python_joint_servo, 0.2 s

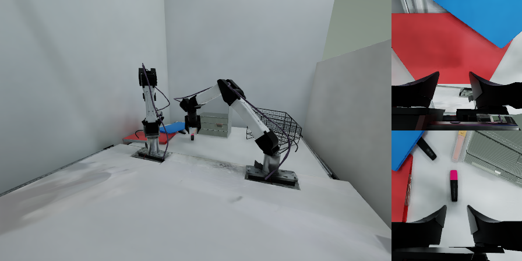R joints 63 135 110 -34 29 35, 280 172 70, 62 21 -75, 38 -93 5, 54. L joints 41 98 63 -46 5 26, 240 482 66, 16 2 -99, 17 -98 1, 80. Camera -700 -224 399, 89 34 -29, 36 -93 0
right.servo_j([1.095, 2.356, 1.920, -0.591, 0.515, 0.608])
right.gripper.move(0.054)
left.servo_j([0.713, 1.714, 1.096, -0.795, 0.079, 0.450])
left.gripper.move(0.080)

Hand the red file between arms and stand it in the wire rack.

right.servo_j([1.092, 2.365, 1.926, -0.588, 0.512, 0.609])
right.gripper.move(0.052)
left.servo_j([0.713, 1.716, 1.089, -0.787, 0.080, 0.454])
